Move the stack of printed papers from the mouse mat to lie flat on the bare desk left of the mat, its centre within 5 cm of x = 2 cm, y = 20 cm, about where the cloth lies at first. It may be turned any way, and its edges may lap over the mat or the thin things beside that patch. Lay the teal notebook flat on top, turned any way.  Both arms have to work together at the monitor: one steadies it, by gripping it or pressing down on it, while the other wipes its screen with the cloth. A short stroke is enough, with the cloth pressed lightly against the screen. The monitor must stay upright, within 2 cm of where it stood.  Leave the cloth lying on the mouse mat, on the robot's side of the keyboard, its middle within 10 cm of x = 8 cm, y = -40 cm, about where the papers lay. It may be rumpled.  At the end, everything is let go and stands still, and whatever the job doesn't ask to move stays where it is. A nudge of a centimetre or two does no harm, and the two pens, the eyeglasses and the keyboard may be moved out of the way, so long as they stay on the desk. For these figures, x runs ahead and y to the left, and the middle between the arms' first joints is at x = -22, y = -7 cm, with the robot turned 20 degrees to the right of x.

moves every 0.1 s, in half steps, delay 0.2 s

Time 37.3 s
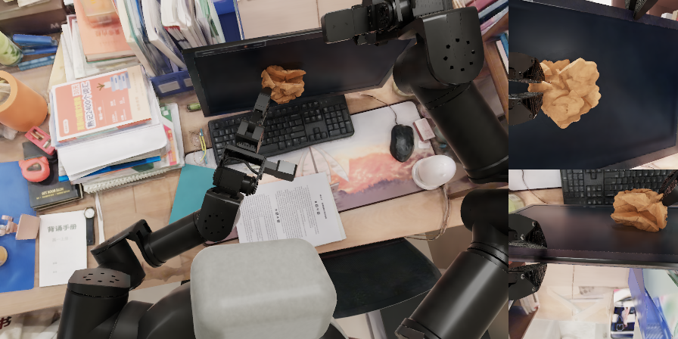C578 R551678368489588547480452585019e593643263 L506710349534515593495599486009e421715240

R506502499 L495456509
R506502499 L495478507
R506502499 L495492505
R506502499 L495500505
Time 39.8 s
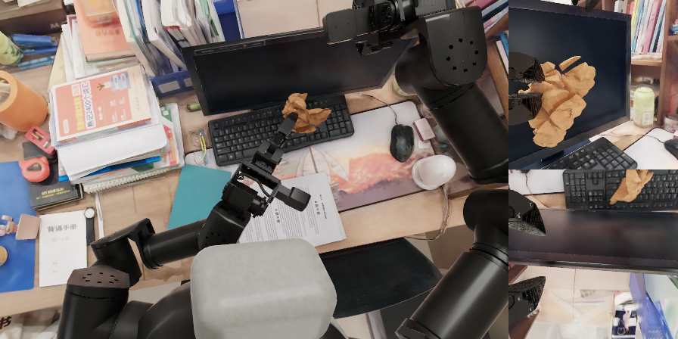C578 R552676366491589545480454587055e594642262 L524715330552529580480596478009e419714241

R508440467 L572608431477542523492
R511462458 L574606431477544523492
R513478454 L572604433479544523492
R518494449 L571600439480538521492
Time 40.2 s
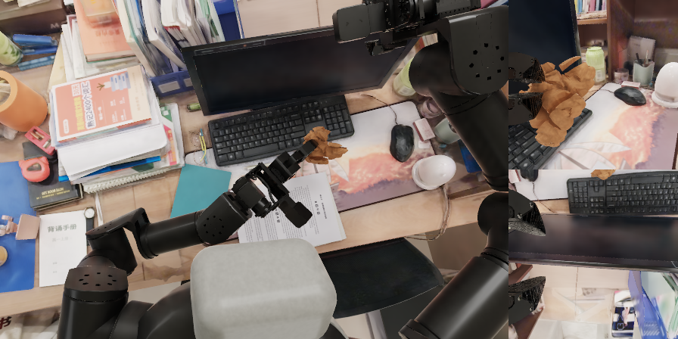C578 R554666359490589545480454586055e598638259 L539735317567549556459587473009e418712248

R518502446 L568596444482534518492
R520504445 L560580465489522511492
R518504446e539494453 L553566486495510507492
R520504445e538492449 L543574489495504507492
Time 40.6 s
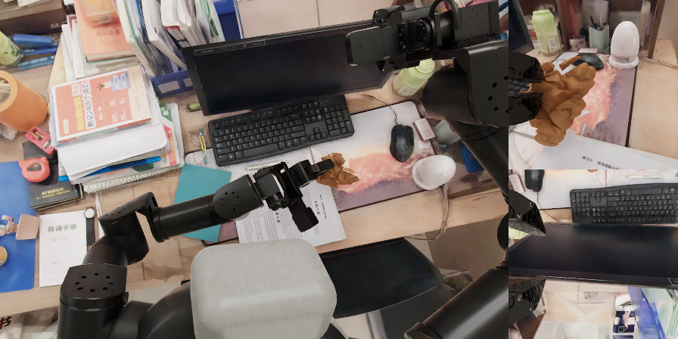C578 R557665349490588546480453586055e605639252 L553752308571562533443579475009e425710255

R522504445 L543572491497502504492
R520504445 L535552492
R518504446 L524546485497504504492
R518506446 L508538483497504504519
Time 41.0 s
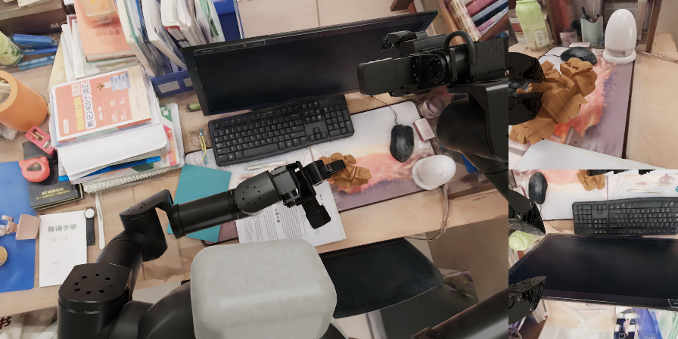C578 R562667337490589545480454586055e612639242 L562761310572562532443578476009e435710257

R516512448500496500500 L498532480495504507519
R512522450500490500500 L491532479495502507540e497494510
R508528453500488500500 L494522483497502504533e495492513
R504540453500484498500 L496518484498504504523
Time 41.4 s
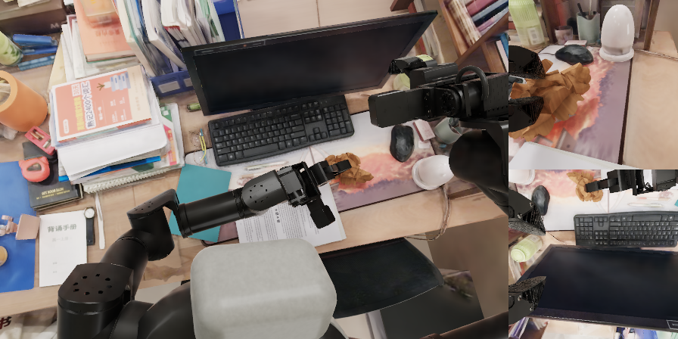C578 R565670327489589545479454586055e618640232 L565764309572563531442578475025e439709258

R499548456500480496500 L498514486498504504510
R495560458498476496500 L488492485
R491568461498472496500 L478470483
R489580461495468495505 L465440478
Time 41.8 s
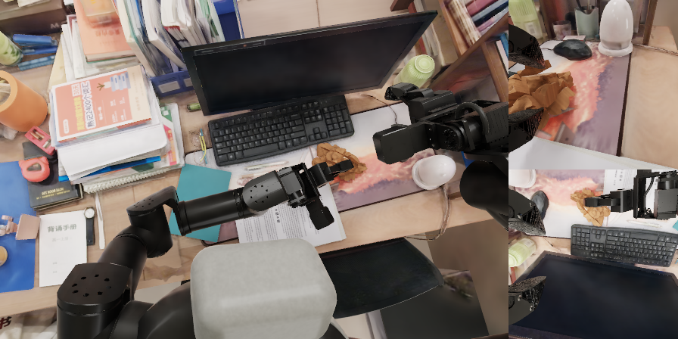C578 R566678318485589543467455583055e621642221 L564766308570565530440576475053e437708259

R487586461495466495505 L457422477
R488590463495466495506 L439432481494494501500
R490590465493466495500 L423452483489488507500
R488588465493464495500 L396488488478478517500
